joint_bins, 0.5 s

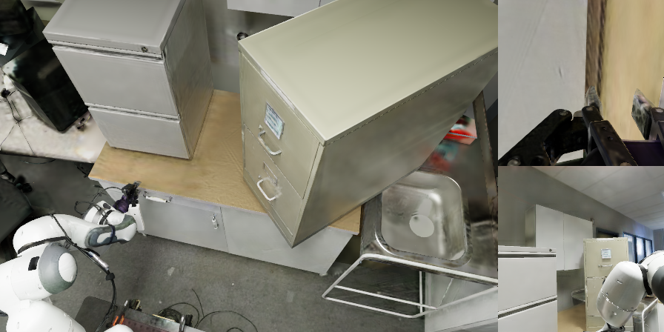R joints 56 24 -30 -130 -147 139 84, 623 216 91, 95 2 -32, -32 -3 -95, 37. Camera 96 -424 1420, 49 14 -86, 28 -96 0

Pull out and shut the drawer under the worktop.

116 135 138 122 127 139 134 111
